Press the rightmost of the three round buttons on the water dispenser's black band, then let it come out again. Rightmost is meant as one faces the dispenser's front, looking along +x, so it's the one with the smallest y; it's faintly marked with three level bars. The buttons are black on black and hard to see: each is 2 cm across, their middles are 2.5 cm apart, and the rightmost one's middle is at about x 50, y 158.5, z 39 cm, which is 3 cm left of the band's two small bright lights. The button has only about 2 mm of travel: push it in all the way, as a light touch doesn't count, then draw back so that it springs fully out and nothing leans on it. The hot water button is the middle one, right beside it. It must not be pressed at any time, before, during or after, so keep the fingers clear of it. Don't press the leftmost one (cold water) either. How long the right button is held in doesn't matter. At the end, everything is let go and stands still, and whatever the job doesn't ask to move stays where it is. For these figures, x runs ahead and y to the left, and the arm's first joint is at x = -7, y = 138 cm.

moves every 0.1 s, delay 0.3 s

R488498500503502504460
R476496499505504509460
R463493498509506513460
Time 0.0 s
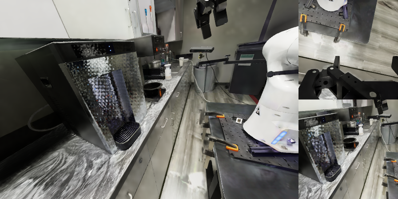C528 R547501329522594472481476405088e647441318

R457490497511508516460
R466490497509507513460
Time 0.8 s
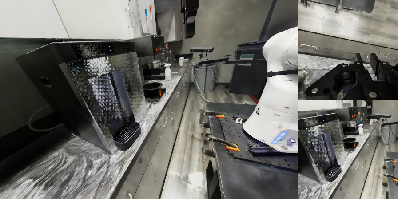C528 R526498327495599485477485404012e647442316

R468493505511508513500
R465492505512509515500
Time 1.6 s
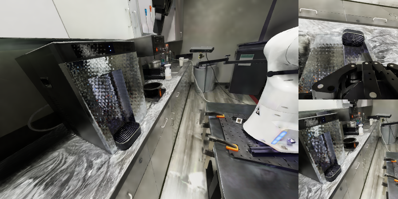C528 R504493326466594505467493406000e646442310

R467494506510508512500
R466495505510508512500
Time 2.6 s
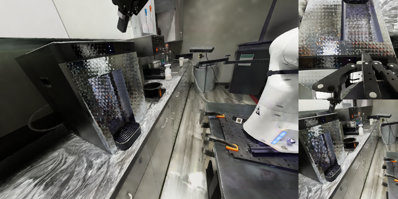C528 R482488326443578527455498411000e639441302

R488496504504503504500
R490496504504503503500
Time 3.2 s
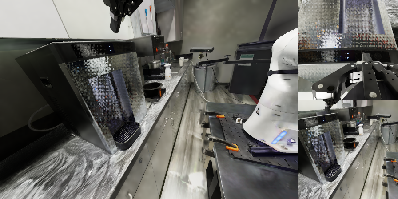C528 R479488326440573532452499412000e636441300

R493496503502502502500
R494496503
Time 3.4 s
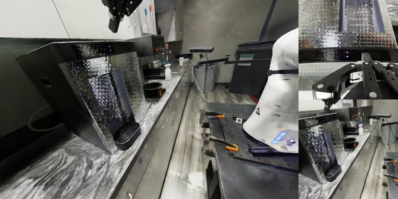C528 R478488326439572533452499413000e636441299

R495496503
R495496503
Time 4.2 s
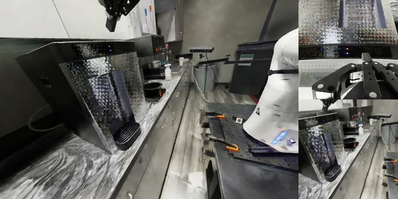C528 R476487327438570535450500413000e634441298

hold
hold
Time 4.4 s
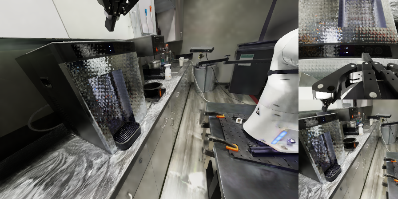C528 R476487327438570535450500413000e634441298

R499505502
R497510504
R493518506
R489524509
R488527510
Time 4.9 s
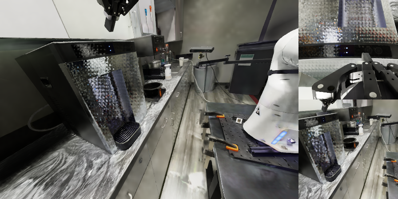C528 R475487327439571535450500413000e633441298

R488528510
R492521507
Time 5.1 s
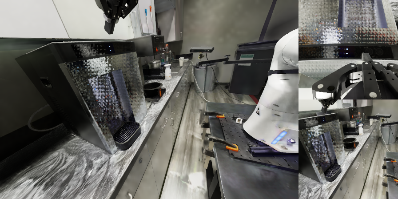C528 R474489328439571535450500413000e631440298

R494517506
R494514506
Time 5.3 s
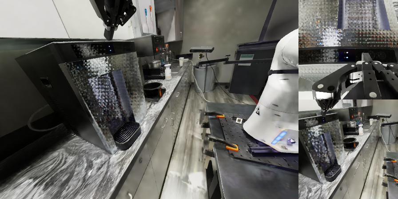C528 R471493330439571535450500413000e628440299

R497510504
R497508504
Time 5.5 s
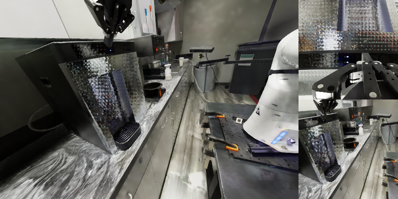C528 R470496331439571535450500413000e626439300

R496507504
R496505504
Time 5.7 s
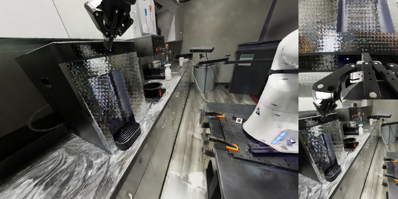C528 R469497332439571535450500413000e625439300

R495504504
R495502504
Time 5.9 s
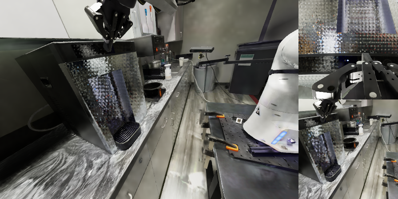C528 R468498332439571535450500413000e624439300

R495500503
R494500503
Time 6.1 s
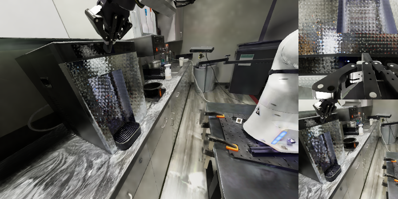C528 R468499333439571535450500413000e623438300

R494500503
R494500502
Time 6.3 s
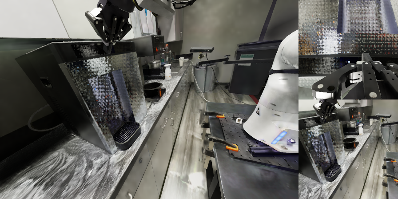C528 R467499333439571535450500413000e622438301

R494500503
R494500502
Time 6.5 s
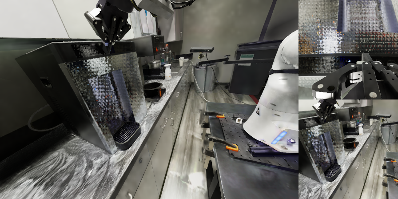C528 R466499334439571535450500413000e621438301

R495500502
R495500502
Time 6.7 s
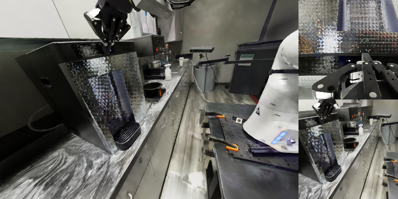C528 R466499334439571535450500413000e621438301

R495500503
R495500503
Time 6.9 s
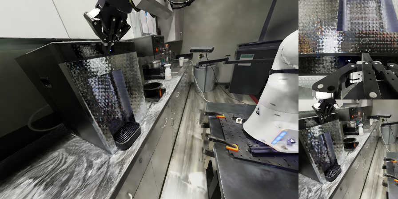C528 R466499334439571536450500413000e621438301

R495500503
R495500503
R495500503
R495500503
R495500503
R495500503
R495500503
R495500503
R503498498
R510496494
R520489489
R529481484
R535476484500500500540
R538474485500500499540
R534479490500500499540
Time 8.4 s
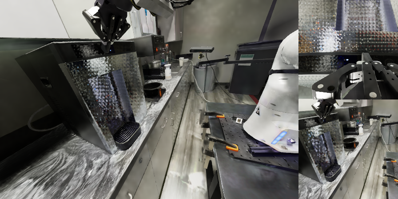C528 R467497332438570535450500413000e623438301

R529485494500499498540
R522495497499499498540
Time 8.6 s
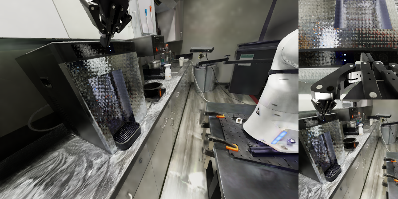C528 R470492329438570536450499413014e627439300

R517502499499499497540
R514506500499499497540
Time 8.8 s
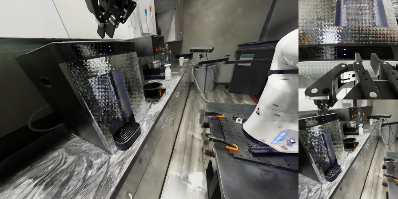C528 R473488328437569536450500414033e631440299

R513506500499499497535
R512506499499498498526
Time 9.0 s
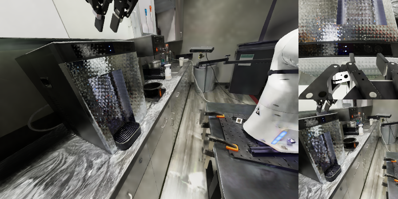C528 R474487327437569537449500414048e632441298

R512505499499498498516
R511504499499499498506
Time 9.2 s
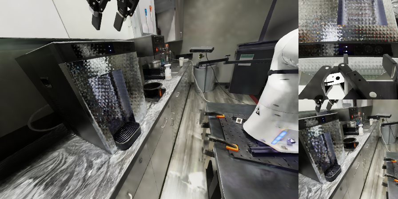C528 R474487328438569537449500414072e633441298

R509502499
R505500499
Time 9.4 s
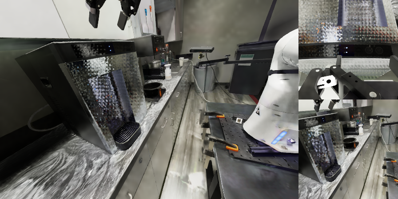C528 R475488328438570536450500413088e633441298

hold
hold
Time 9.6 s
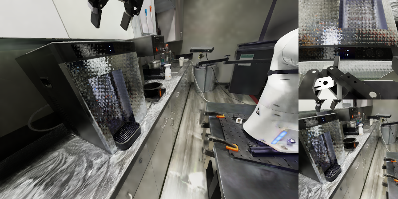C528 R477488327439571535450500413088e634441298

hold
R498501501
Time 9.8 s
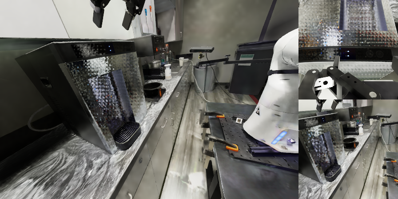C528 R478488327439571535450500413088e635442298

R498501501
R498501500
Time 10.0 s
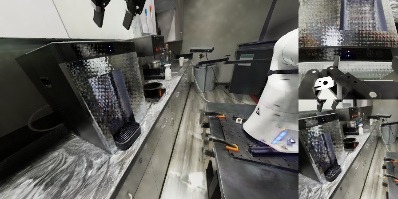C528 R478488327439571535450500413088e635442298

R498500500
R498500500
R498500500
R498500500
R498500500
R498500500
R498499500
R498498500
R498498500
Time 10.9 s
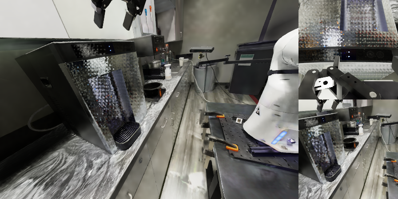C528 R478489327439571535450500413088e635442298

R498498500
R498498500
R498498500
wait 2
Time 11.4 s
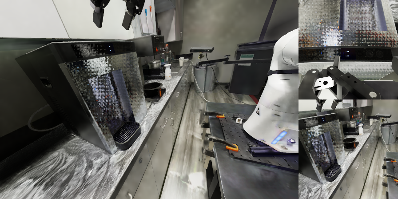C528 R477488327439571535450500413088e635442298

done
